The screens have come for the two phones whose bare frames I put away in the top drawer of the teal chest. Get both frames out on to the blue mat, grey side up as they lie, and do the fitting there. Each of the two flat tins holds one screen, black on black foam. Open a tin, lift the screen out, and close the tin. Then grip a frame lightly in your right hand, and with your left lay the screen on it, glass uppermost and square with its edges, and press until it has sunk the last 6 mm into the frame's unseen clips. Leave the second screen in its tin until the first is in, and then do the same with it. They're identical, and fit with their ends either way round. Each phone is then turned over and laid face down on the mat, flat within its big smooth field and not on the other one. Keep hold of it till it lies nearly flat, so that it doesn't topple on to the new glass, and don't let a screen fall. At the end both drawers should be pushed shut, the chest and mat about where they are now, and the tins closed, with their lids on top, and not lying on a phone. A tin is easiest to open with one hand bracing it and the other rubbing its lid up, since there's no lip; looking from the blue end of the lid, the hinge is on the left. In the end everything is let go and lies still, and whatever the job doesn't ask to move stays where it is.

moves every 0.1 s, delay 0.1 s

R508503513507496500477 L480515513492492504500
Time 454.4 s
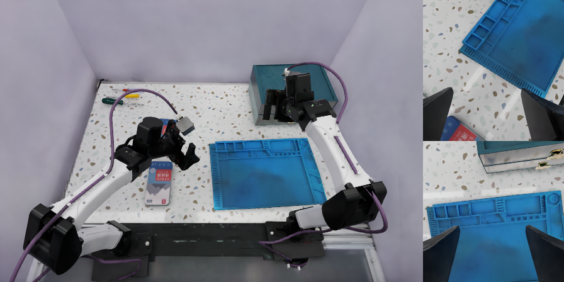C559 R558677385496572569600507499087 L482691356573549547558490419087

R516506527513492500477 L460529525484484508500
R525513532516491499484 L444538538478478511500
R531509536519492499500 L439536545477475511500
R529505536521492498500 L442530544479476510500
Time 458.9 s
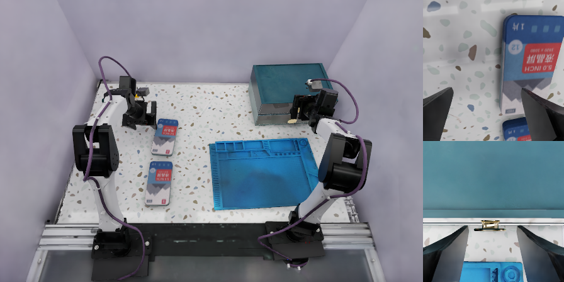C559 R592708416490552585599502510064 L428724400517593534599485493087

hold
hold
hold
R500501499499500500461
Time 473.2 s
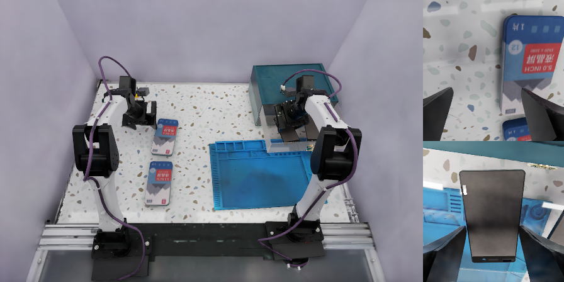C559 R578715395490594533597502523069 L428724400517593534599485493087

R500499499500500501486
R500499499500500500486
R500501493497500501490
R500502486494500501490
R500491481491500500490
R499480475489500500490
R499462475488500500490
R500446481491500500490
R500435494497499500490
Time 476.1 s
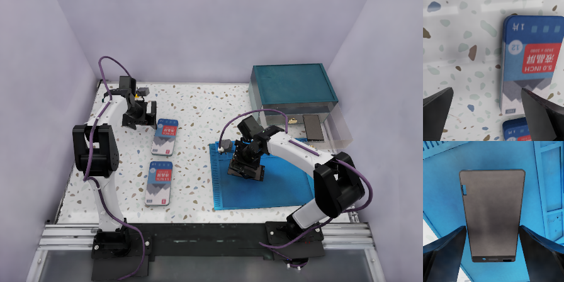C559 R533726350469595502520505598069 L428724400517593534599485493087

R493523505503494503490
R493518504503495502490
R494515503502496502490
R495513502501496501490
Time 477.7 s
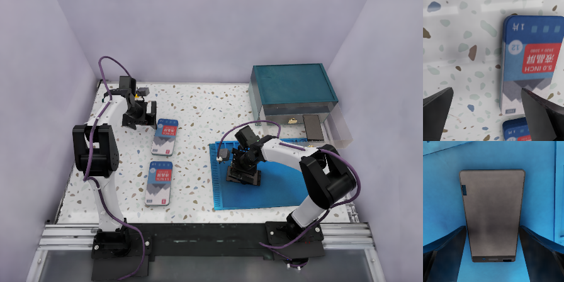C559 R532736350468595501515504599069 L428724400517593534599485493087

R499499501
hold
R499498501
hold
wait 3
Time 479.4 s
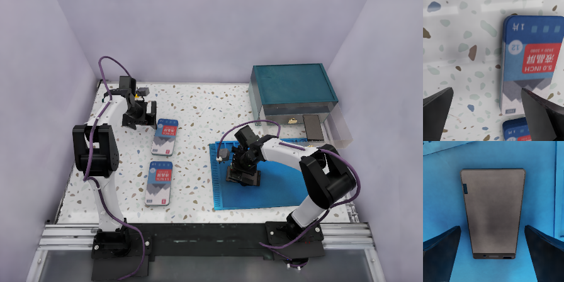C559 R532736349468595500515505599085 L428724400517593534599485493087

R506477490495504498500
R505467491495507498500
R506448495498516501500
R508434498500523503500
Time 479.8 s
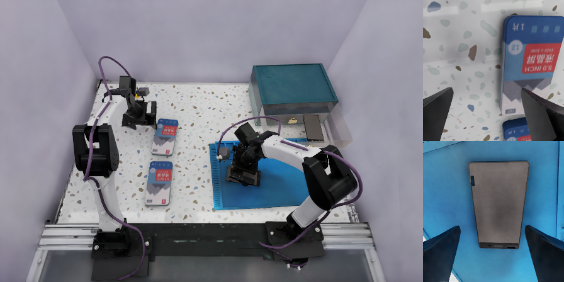C559 R532728348470595498519508598085 L428724400517593534599485493087

R511421501502530506500
R514415504503533507500
R523419512504535507500
R529426518505534507500
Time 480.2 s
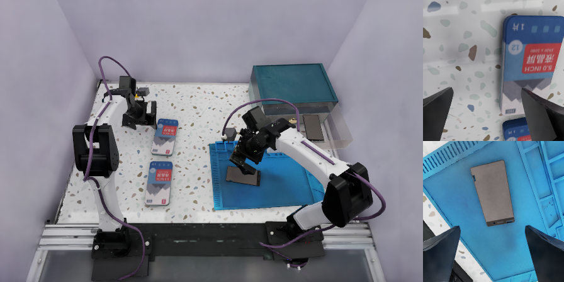C559 R532701352461591514542505591085 L428724400517593534599485493087

R546448526503534504500
R558467533501534501500
R568486536498533498500
R570498537496531497500
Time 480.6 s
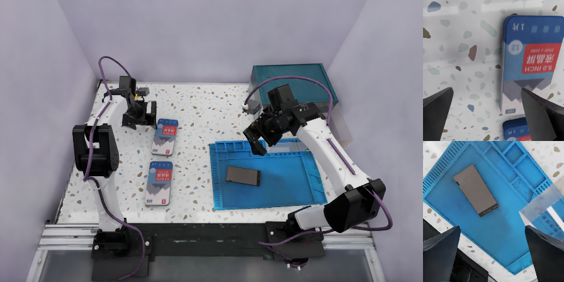C559 R546686363463588531569504572085 L428724400517593534599485493087

R569505537495529496500
R569506537495528496500
R568503537496527496500
R569501537497527496500
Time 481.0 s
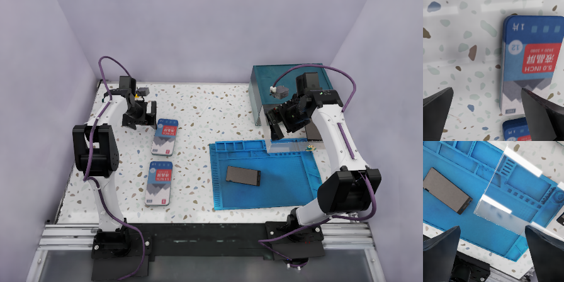C559 R567687375474590534587506549085 L428724400517593534599485493087

R569502535496528496500
R569503533495528496500
R569504532495528496500
R570504532495528496500
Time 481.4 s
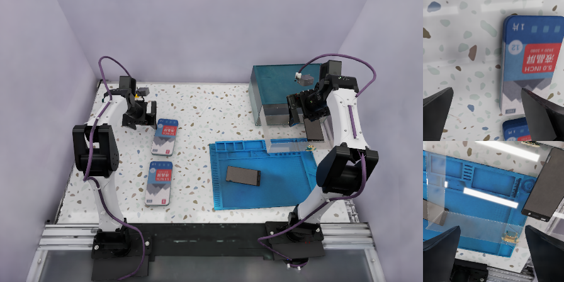C559 R586688388485592536597506525085 L428724400517593534599485493087

R568509535496526495500
R566513539497523495500
R546530528495516495500
R528543516493510497500
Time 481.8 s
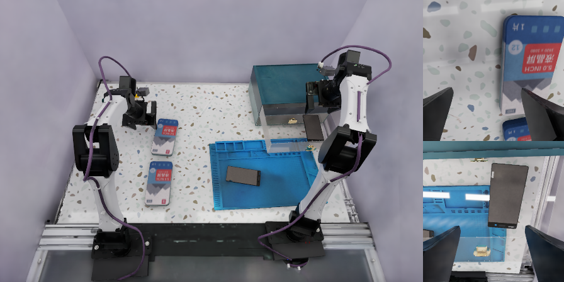C559 R605692402495593536600504504085 L428724400517593534599485493087

R512546499492506498500
R508542496494504498500
R507534496496504497500
R507525497498503497500
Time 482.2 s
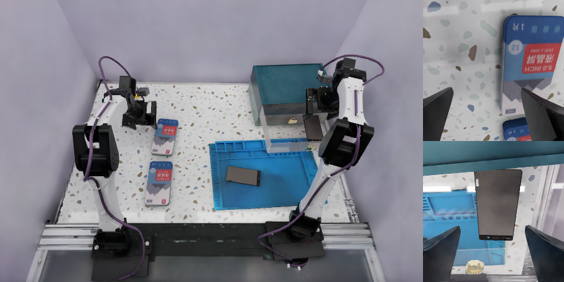C559 R606705400495596526600506500085 L428724400517593534599485493087

R507514500500503497500
R507508501501503497500
R507503502501503497500
R507503501501503497500
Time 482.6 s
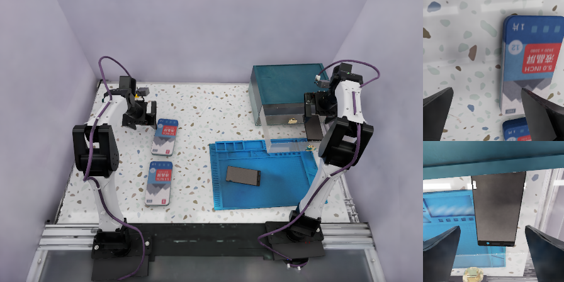C559 R606708400495596526600505500085 L428724400517593534599485493087

R507503500500503497500
R507503500501503497500
R506503499500502497500
R504502499
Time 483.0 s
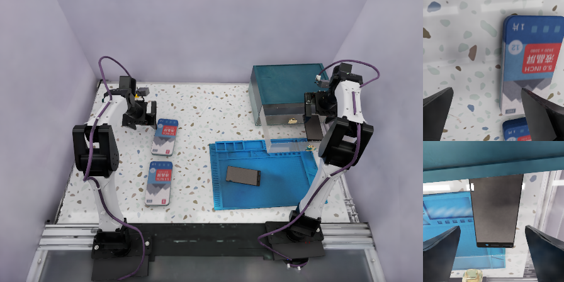C559 R607709400496597525600504499085 L428724400517593534599485493087

R503498500
R502497500
R501498500
R500498499
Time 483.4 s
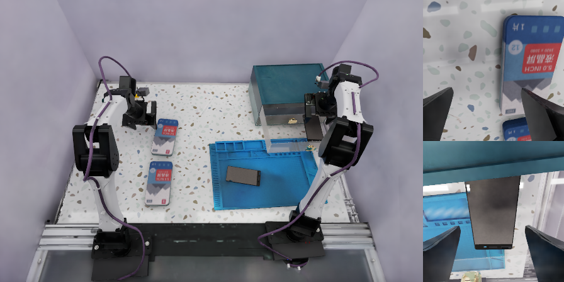C559 R608709400498597526600503498085 L428724400517593534599485493087

R500498499
R500498499
R500498499
R500498499
R500498499
R500498499
R500498499
R500498499
R500498500
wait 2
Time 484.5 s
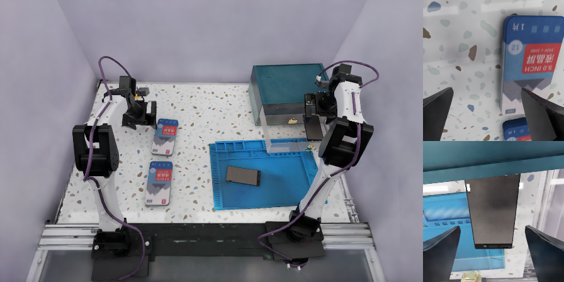C559 R607709400498597526600503498085 L428724400517593534599485493087

hold
R500503500
R500507501
R500510501
R500512502
R501509503
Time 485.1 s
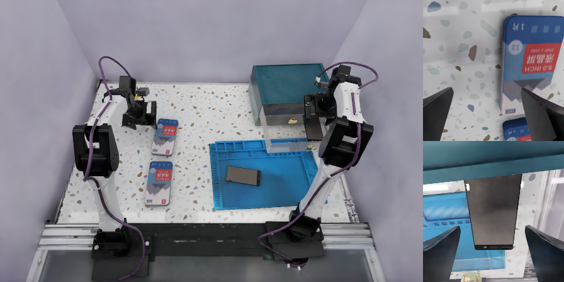C559 R607711399498597525600503498085 L428724400517593534599485493087

R501508504
R501508504
R501509504
R501510503
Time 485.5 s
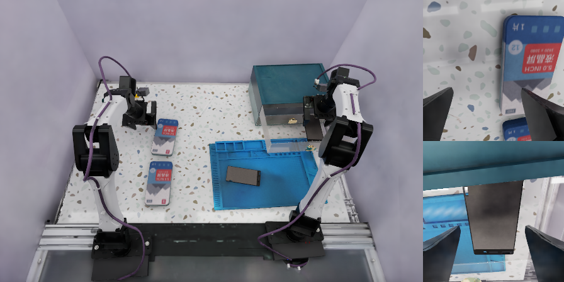C559 R607713399498597525600503498085 L428724400517593534599485493087

R501507503
R501504503
R501501504
R501500504
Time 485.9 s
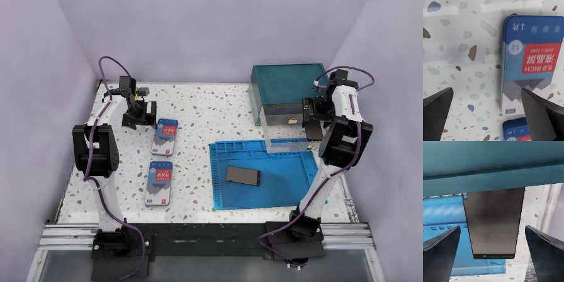C559 R607715399498597525600503498085 L428724400517593534599485493087

R501500503
R501500503
R501501503
hold
hold
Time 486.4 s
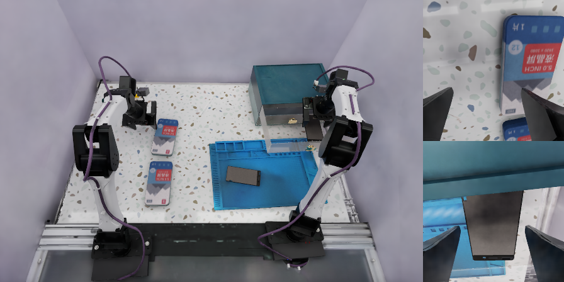C559 R608715400498597526600503498085 L428724400517593534599485493087

hold
hold
hold
R500502499500500500469
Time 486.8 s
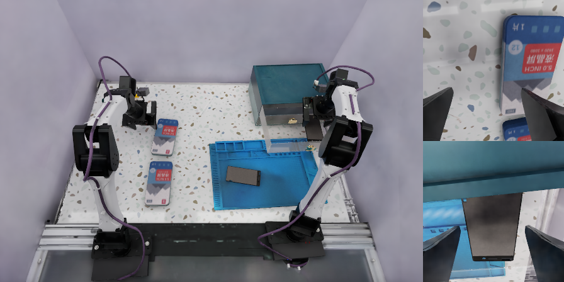C559 R608715400498596526600503498085 L428724400517593534599485493087

R500504499500500500469
R498505492497500501478
R494505484493500503500
R494492482492500503500
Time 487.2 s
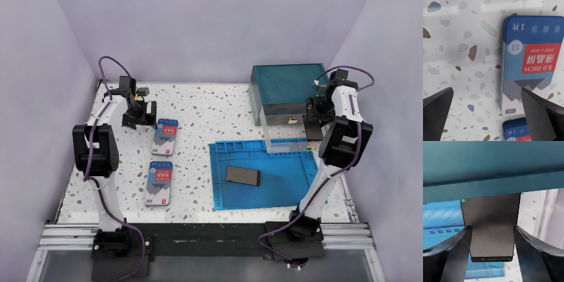C559 R608715400499596527600502498055 L428724400517593534599485493087

R493478480491500503500
R494459483494500503500
R496444492500500502500
R500437501507497500500
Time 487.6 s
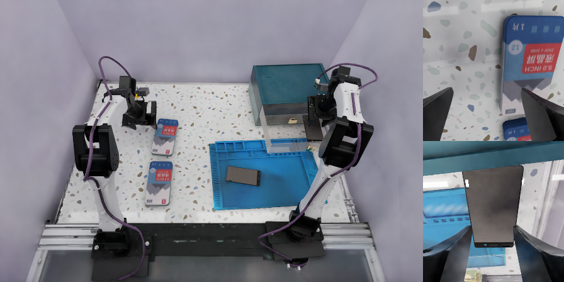C559 R607706398498597525600502498055 L428724400517593534599485493087

R500436505511495500500
R495444496512487498500
R491451485512480497500
R478471459507471496500
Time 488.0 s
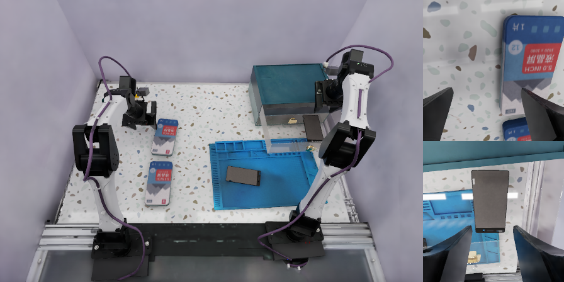C559 R607689400499593537600499505055 L428724400517593534599485493087

R469487442503464495500
R464499435500460494500
R463502439501457494500
R462504444502456494500
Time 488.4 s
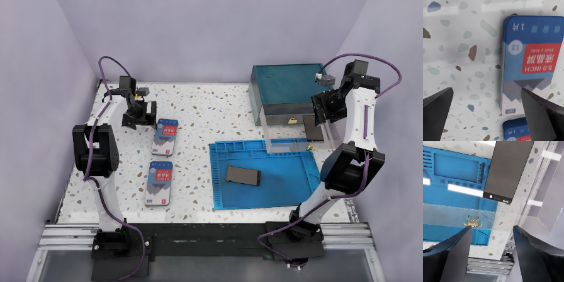C559 R599685377493593536593493535055 L428724400517593534599485493087

R460507444501455495500
R460506446501455494500
R461505446502454494500
R462514451501454495500
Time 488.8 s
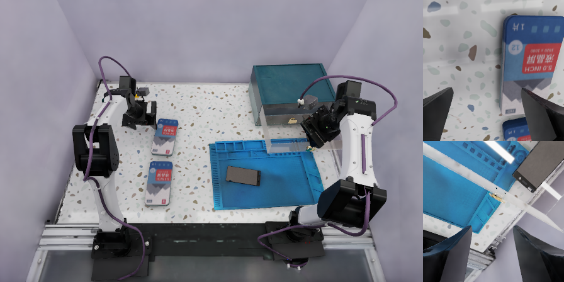C559 R588685359487593535571484569055 L428724400517593534599485493087

R465522456499454495500
R470541466495456497500
R475556473491458497500
R479568479488461498500
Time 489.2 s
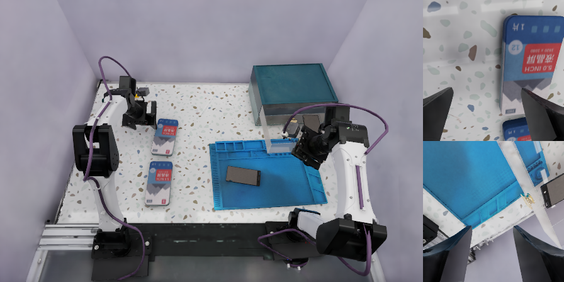C559 R580694345480594527537482591055 L428724400517593534599485493087

R482569486489462499500
R482567490490466501500
R482566490490470502500
R484558492492478503500
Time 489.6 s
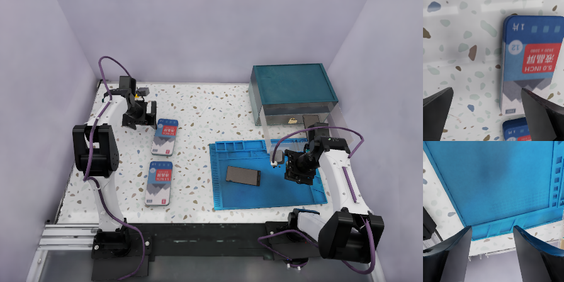C559 R577716338477597507506495600055 L428724400517593534599485493087

R487548495494484503500
R491536498497491503500
R493530498497494503500
R493525498497496503500
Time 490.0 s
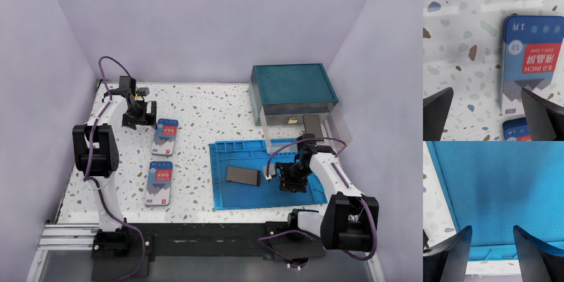C559 R575729336476597500495499600055 L428724400517593534599485493087

R493521497497497503500
R493518495496497503500
R493517491494497503500
R493513490494498503500
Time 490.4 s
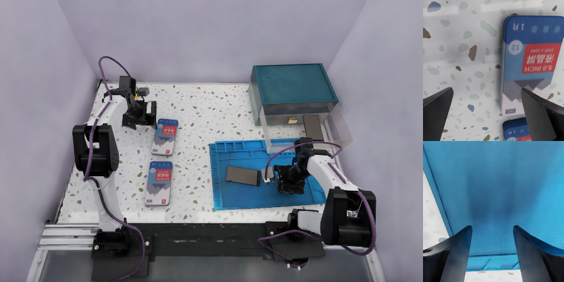C559 R575733337476597500495499600055 L428724400517593534599485493087

R493509490494498503500
R493506492495498503500
R494504492495498503500
R494505491494498503500
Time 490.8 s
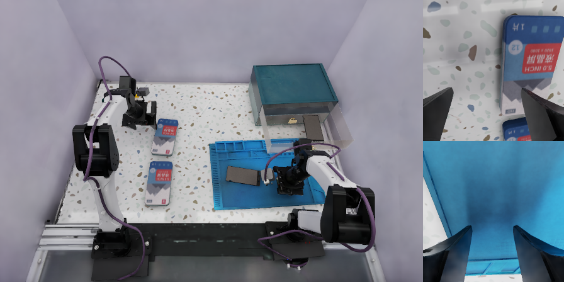C559 R575735336476597500494499600055 L428724400517593534599485493087

R494505491494498503500
R494504491494498503500
R495502493496498503500
R496500495498499502500
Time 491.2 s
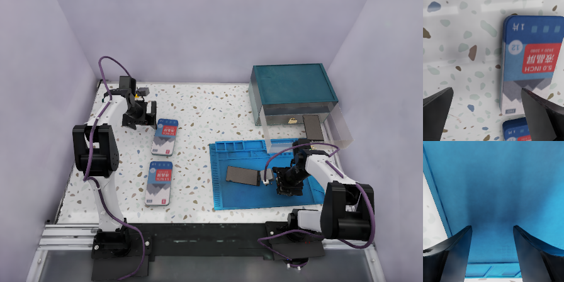C559 R574736336475597496493502600055 L428724400517593534599485493087

R498500496
R499500497
R500500498
hold
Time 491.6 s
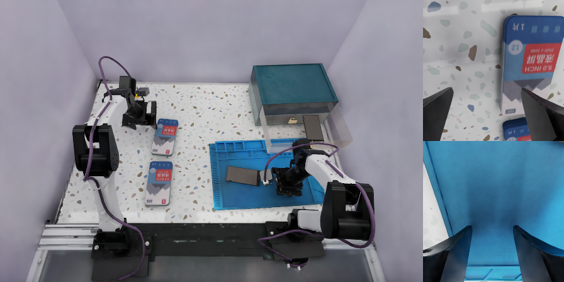C559 R573736335474596495492503600055 L428724400517593534599485493087

hold
hold
hold
R499479490495502501531
R497459481491503502531
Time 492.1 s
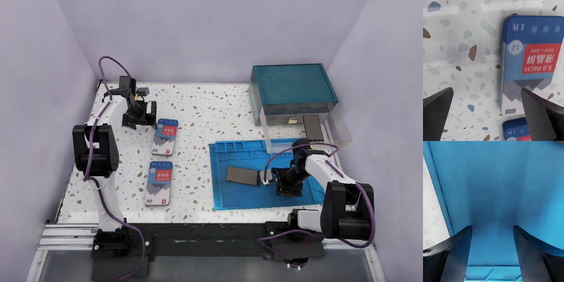C559 R573736334474596494492504600063 L428724400517593534599485493087

R497438490496510504522
R498427504503517505500
R503426511507527507500
R508427514509535508500
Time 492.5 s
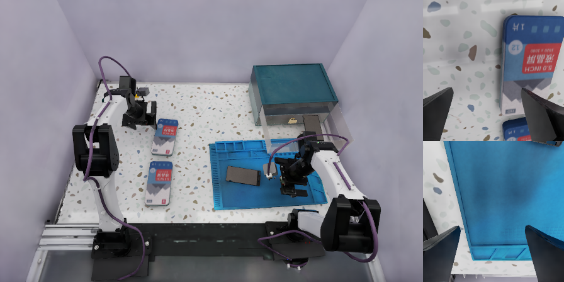C559 R573716335470595500501500600086 L428724400517593534599485493087

R513429520511541508500
R515429526513543508500
R520439535512544507500
R524448543510545507500
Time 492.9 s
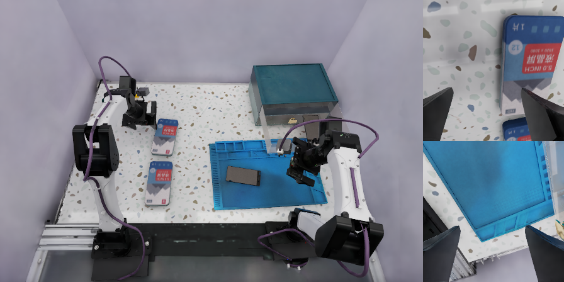C559 R577696342469592524538488592086 L428724400517593534599485493087

R529466551504546507500
R533478560501546506500
R538489567498547505500
R542493569497548503500
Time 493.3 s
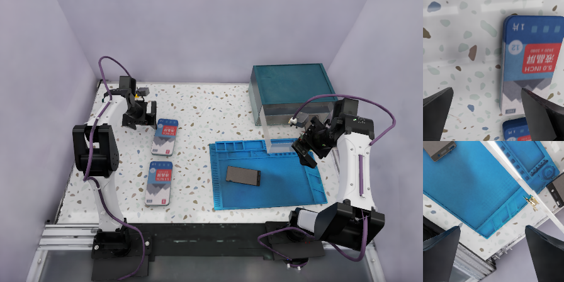C559 R584690356474591531571497571086 L428724400517593534599485493087

R543492569497548501500
R544491569497548500500
R545492569497547499500
R546494569497547499500
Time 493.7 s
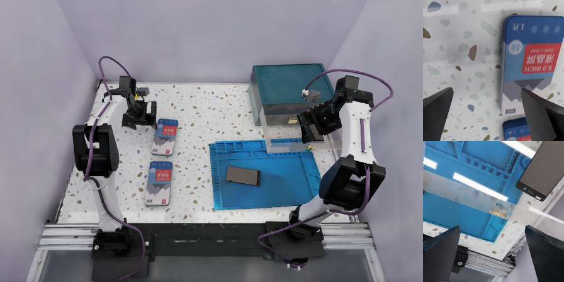C559 R593691376483594530593504538086 L428724400517593534599485493087

R547499573500541497500
R547503576504534496500
R535520553502524496500
R525533530499517496500
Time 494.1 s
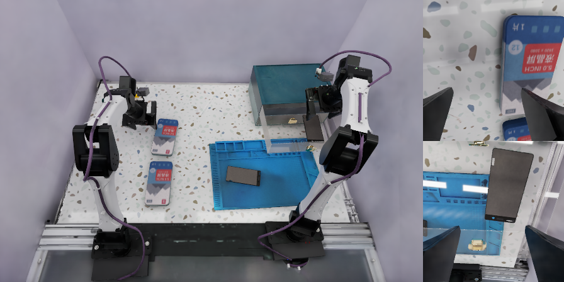C559 R604695399493595531600504509086 L428724400517593534599485493087

R515536508498511497500
R513532504499508496500
R512525505501506496500
R512516508503506496500
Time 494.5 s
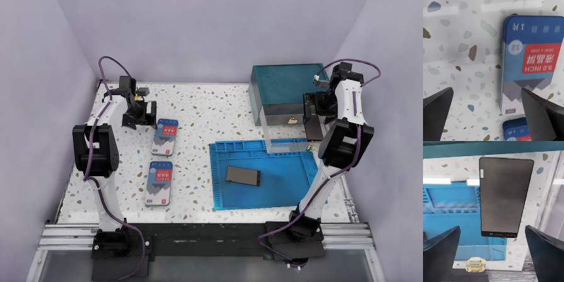C559 R604707396493597522600507503086 L428724400517593534599485493087

R513506511506505495500
R513500512506505495500
R513496512506505495500
R513493512506505495500
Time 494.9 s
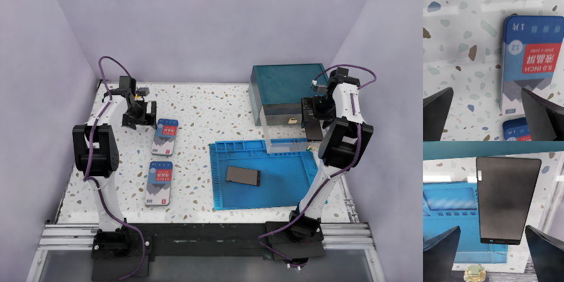C559 R604711395493598521600507502086 L428724400517593534599485493087

R513493511506505495500
R513493511506505495500
R512493510506504496500
R509494508505503497500
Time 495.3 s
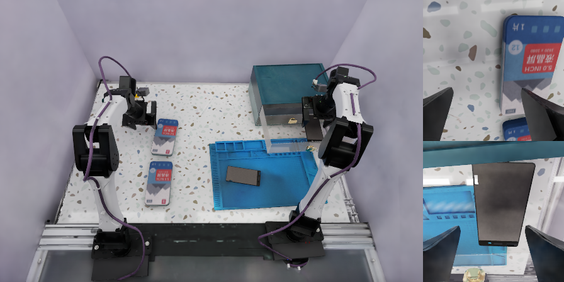C559 R605710397496597524600504500086 L428724400517593534599485493087

R506494505503502498500
R503495502
R501495501
R500495501
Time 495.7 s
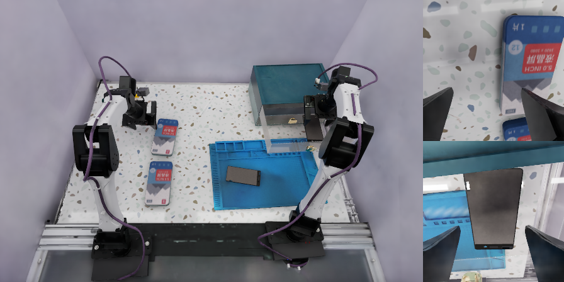C559 R607710398498597525600503498086 L428724400517593534599485493087

R499495501
R499496501
R499496500
R499497499
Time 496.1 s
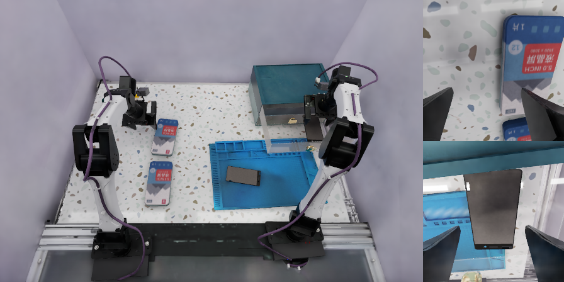C559 R607710399498597526600502498086 L428724400517593534599485493087

R499498499
R499498499
R499499499
hold
R499500498
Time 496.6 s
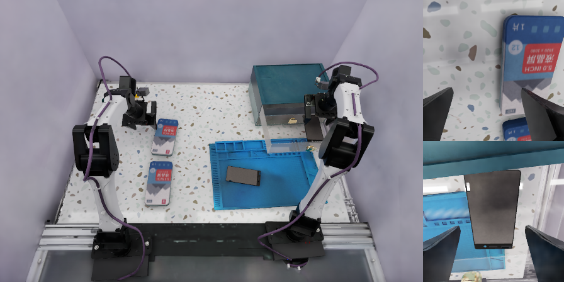C559 R607709399498596527600502498086 L428724400517593534599485493087

R499500498
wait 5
R500505502
R501508504
R501511505
R501514506
R501515506
R501517506
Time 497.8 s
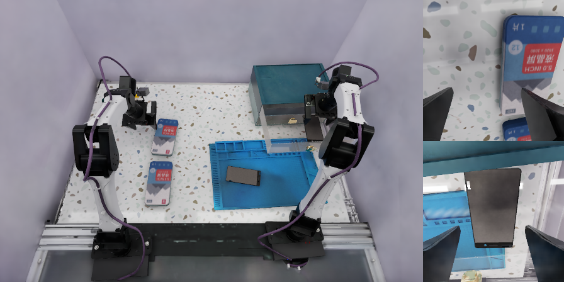C559 R607709399498596527600502498086 L428724400517593534599485493087

R501520505
R500524503
R500526502
R500524501
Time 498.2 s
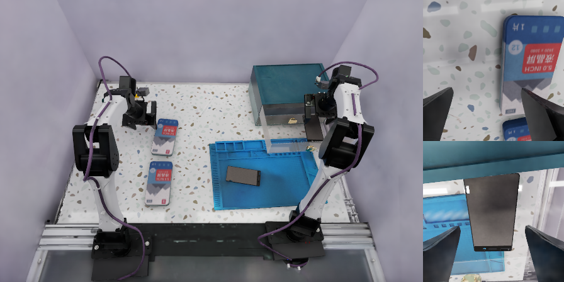C559 R607711399499596527600502498086 L428724400517593534599485493087

R500520503
R500518503
R499518502
R500518501
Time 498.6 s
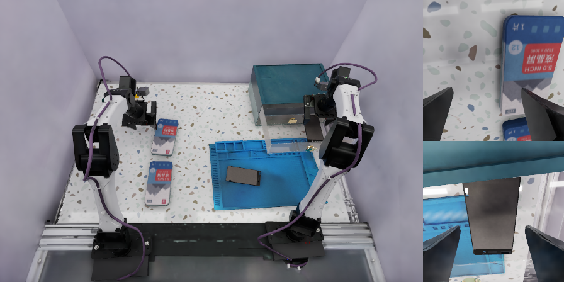C559 R608711400499596528600502498086 L428724400517593534599485493087

R500518500
R500516500
R499513501
R500510501
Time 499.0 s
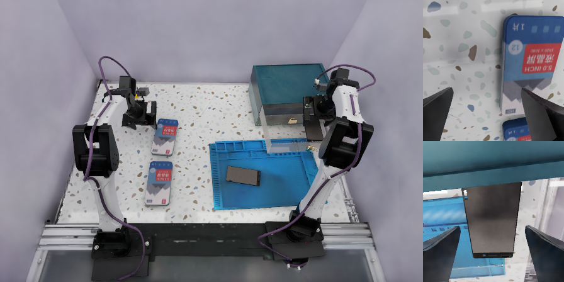C559 R608714400498596527600502498086 L428724400517593534599485493087

R500505500
hold
hold
hold
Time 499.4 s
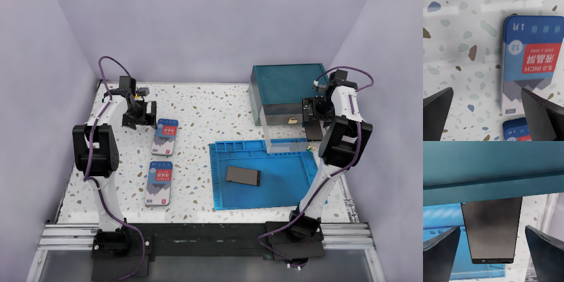C559 R608716400498596526600502498086 L428724400517593534599485493087

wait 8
R500499499500500500469
R499499499500500500469
R499499499500500500478
R499499499500500500486
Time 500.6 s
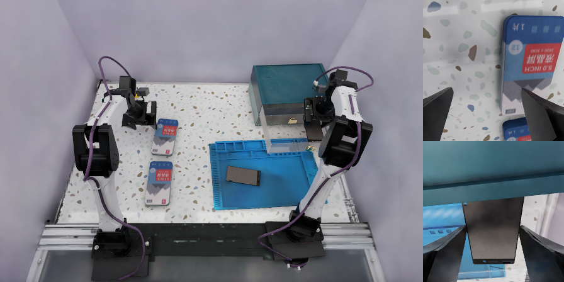C559 R608716400498597526600502498069 L428724400517593534599485493087

R500499499500500500486
R500499500500500500486
R498499493497500501490
R496500486494500502490
R495488484493500502490
R494477481492500502490
R495457486496500502490
R499442496502500501490
